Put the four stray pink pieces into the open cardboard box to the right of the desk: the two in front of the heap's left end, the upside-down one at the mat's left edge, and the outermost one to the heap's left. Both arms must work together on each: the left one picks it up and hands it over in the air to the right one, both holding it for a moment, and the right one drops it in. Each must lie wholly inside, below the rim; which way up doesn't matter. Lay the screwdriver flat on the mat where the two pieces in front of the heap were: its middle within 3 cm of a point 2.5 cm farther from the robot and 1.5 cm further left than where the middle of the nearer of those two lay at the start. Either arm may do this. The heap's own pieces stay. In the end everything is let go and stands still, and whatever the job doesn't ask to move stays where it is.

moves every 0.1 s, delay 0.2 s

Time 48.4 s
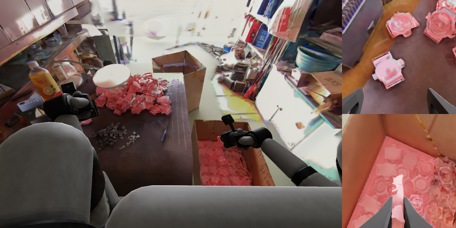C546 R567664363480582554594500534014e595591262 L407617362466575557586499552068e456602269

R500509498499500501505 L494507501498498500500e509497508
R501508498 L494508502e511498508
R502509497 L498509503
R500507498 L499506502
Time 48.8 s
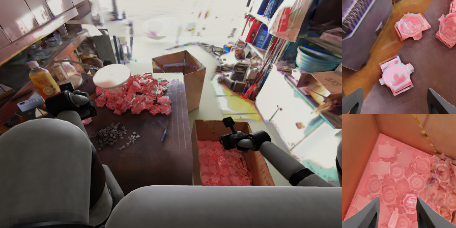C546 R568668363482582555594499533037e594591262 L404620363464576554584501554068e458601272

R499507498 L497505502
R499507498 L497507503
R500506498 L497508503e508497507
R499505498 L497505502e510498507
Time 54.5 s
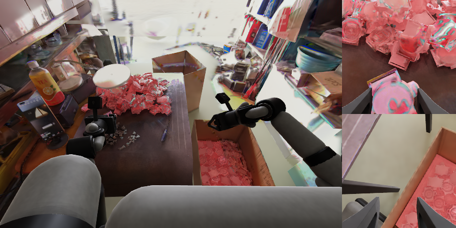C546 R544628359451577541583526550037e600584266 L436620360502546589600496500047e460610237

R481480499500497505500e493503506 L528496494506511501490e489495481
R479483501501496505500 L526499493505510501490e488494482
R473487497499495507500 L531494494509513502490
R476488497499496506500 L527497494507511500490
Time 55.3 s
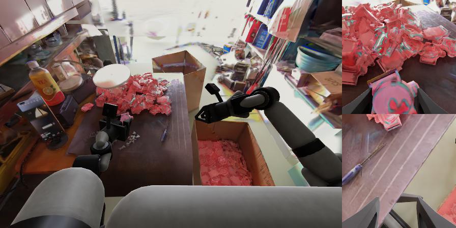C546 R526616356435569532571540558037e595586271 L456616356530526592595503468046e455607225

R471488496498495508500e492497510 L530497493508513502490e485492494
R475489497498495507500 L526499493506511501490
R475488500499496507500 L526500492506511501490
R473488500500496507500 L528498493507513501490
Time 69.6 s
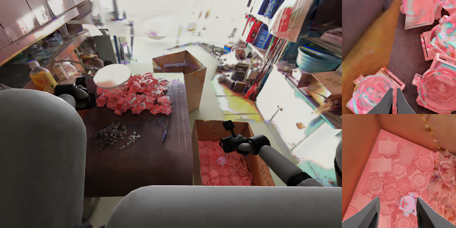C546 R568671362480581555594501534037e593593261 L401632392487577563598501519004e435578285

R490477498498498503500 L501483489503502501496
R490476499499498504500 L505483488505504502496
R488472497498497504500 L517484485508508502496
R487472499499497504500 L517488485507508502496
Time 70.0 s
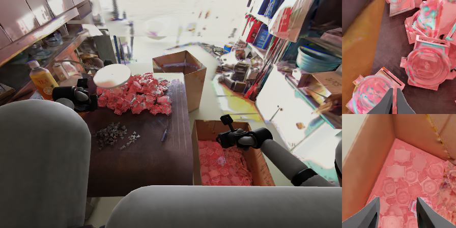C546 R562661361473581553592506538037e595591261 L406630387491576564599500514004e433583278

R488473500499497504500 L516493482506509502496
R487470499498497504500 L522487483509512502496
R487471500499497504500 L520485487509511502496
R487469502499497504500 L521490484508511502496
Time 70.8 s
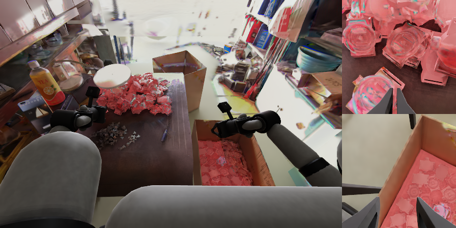C546 R551641360460579547587518545037e599588263 L425627374510563577599503485004e428593252

R486471501499497504500 L522487486509511502496
R484470501500497505500 L524490486508511502496
R480469498498496506500 L527486488510513503496
R482473498499496505500 L524486491509511503496
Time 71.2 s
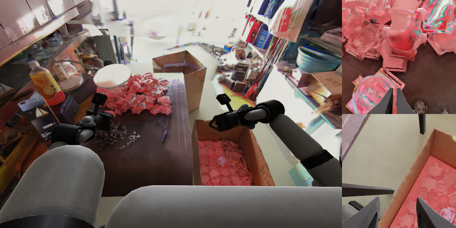C546 R545630360453577543584523549037e599586265 L436626366523554581595505469004e428594241

R478475499499496506500 L522489490508511503496
R472479495498495508500 L528486490510514504496
R474483496498495507500 L524486492509512503496
R472485495498494507500 L523489492508511503496
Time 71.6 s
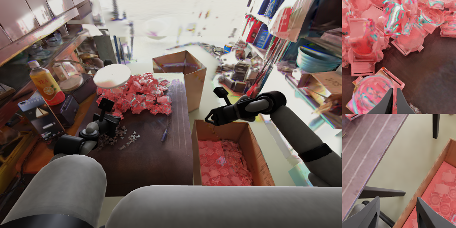C546 R539622359447575540580530552037e597586268 L446624362534546582589510457004e427593235

R467486493497493509500 L528488490510513503496
R469488492497494509500 L528488491509512502496
R470488493497494508500 L528490490508512502496
R467487492497493509500e494496511 L530488490510513503496
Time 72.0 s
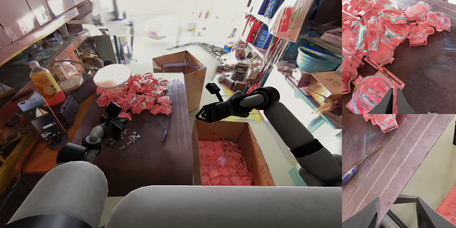C546 R526616358436569534572539558037e594586272 L457622357547537580581518444004e427592231

R469487492497493508500e495495510 L528488491508512502496
R471486495498494508500 L527490490508512502496
R468486495498494509500 L530487490510514503496
R469487494498494509500 L526490491508512502496e493493504
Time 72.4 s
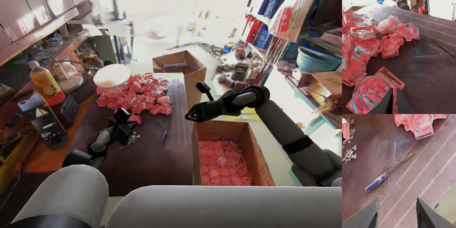C546 R516613355428564526564546561037e592586274 L466621353557531576572525435004e427592229

R474487496498495508500 L521491492507510502496e493493505
R477488497498496507500 L518491494508509503496
R480489496498496506500 L515491496506507502496
R483491496498497505500 L512490498505506502496
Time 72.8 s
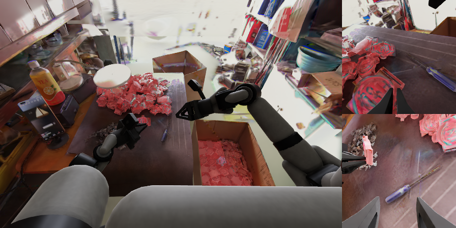C546 R506610353421558520555553564037e588587277 L476620348568525569561532427004e425591229

R486492497499497505500 L512489499506506502496
R488493497499498504500e499496504 L509491500505505502496
R491494499499498503500 L506492500504504502496
R492494500 L506491500504504501496
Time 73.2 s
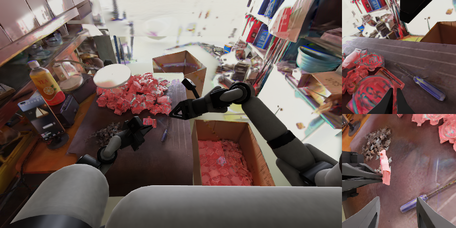C546 R500608352417554515549557566037e585587279 L482619346573523565555536425004e425591230

R492494500499499503500 L508491500504504501496
R491494498499498503500 L506491501504504502496e495495507
R492495498499498503500 L506490501504504502496e494494507
R491494498499498503500 L505490501504503502496
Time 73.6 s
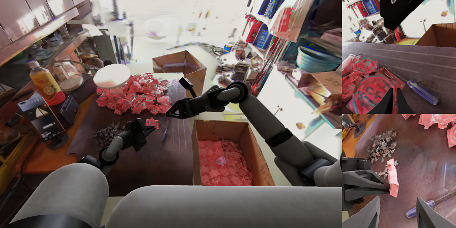C546 R497607351416552513547559566037e585586281 L485619345576521561551538423004e425590231

R493495499 L504492501504502501496
R496496500 L502492502503502501496
R498496500 L500492504
R498497500 L499491504
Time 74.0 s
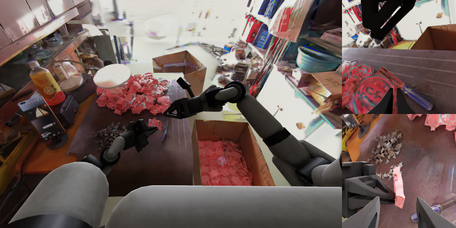C546 R495606351415551512545560567037e584586281 L487619344578521559549540422004e424590232

R498497500 L499492504
R498497500 L499492503
R498497499 L499492503
R499497499 L500495502
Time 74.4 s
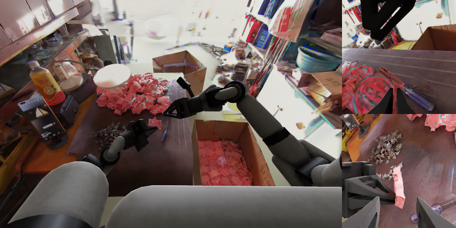C546 R495606351414550512544560566037e584586281 L486618344578520559548540422004e424590232

L499496502
L500497501
L500498500
L500498500
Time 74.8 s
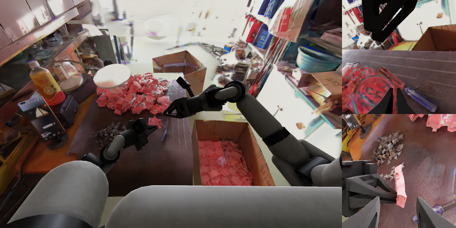C546 R495605351414550511544561566037e584586281 L486617345578520559548541423004e424590233

L500498500
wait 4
R497502501500499502500
R493505502500497504500
R488513503500496504500
R484516505501495503500
R481513504501497502500
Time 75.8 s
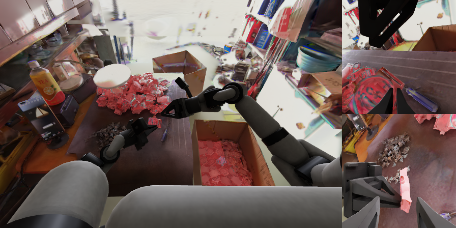C546 R492606351411545508538563567037e583586282 L486617345578520559548542423004e424590233

R480508504
R486505503
R493504501
R499503503501500499463
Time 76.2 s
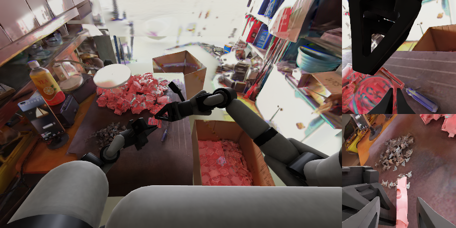C546 R484611351409541504533565569037e580586284 L486617345578520559548542423004e424590233

R500503503501500499463
R501502502501500498477
R499500499500500499490
R499500499500500499490
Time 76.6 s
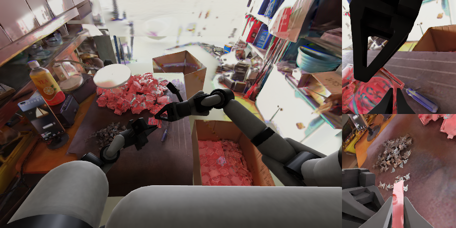C546 R484612353409542505534564569011e579586285 L486617345578520559548542423004e424590233

R499500499500500499490
hold
hold
hold
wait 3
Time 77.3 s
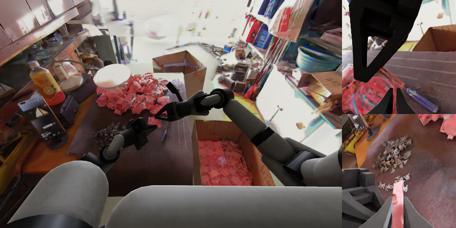C546 R484612353410543505534564569011e579586285 L486617345578520559548542423004e424590233

L499499499500500500514
L498499498500500500511
R502499500 L492497494500499500509
R506499502 L487496490e490487491
R521501505501504496490 L489497489498498500520e490486490
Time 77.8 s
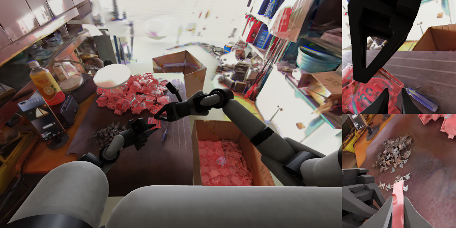C546 R484612352410543505534563569011e579586285 L485617344578521560548542423014e423589232

R535501507502507493490 L493499490496497500520
R531503508501506494490 L497500494496497500512
R530506505500505494490 L500503497496496500500
R535504505501506492490 L501502499495495500500
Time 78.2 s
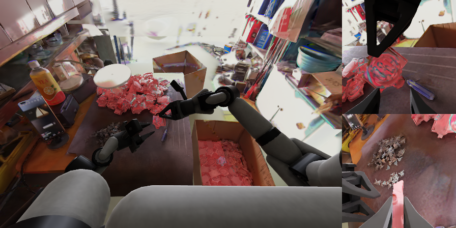C546 R490610354412547510540559570011e582586283 L482615341576522561550541423032e421586229

R543502509502508491490 L501499500495495500500e496494499
R533504507501506494490 L500499500497497500500e494493502
R530505504501506494490 L501501500497497500500
R535503505501507493490 L501501500496495500500
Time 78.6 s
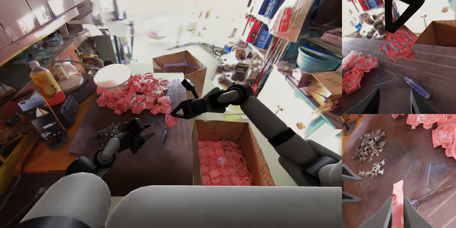C546 R503611356419555518551553568011e588584280 L482616341572526564554536424033e420585227

R543502508502508491490 L503500499495495500500
R532503505501506494490 L501500499496496500500e495494502
R530503504500505494490 L500500501497496500500e494492504
R536503505501506493490 L501501500496496501500
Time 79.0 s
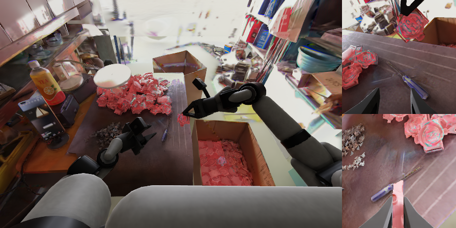C546 R515612358426562526561546564011e593583277 L483616341569530566558532425033e419584227

R544502508502508491490e513496490 L502500500495495500500
R531502505501506494490e509498492 L502499500497497500500
R528509503501506494490 L502500500496496500500e495494505
R533512504502507492490 L503501500495495500500e488485513
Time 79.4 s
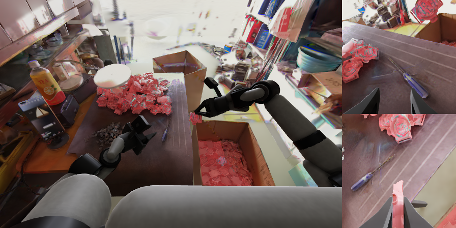C546 R526612360433567532569540561010e597582274 L483617341565533568561530427033e417582229

R539514506502508491490 L504499500495496500500
R533520506502507492490 L503500500495496501500
R528527506503507493490 L503500500495496501500
R527533504502507493490 L502498501496496502500
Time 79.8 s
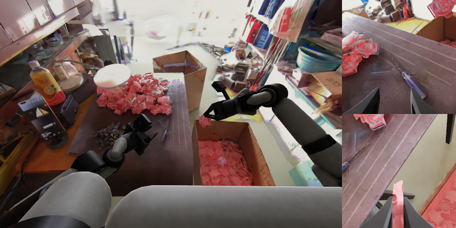C546 R538617360443573538577532555010e600582270 L484618341559539571568524430033e412574235

R519524501500505495490 L501495503
R519523502501505495490 L501495503499498501500
R521527505503505494490 L501497502497496500500
R526536503502506492490 L502500500495495500500
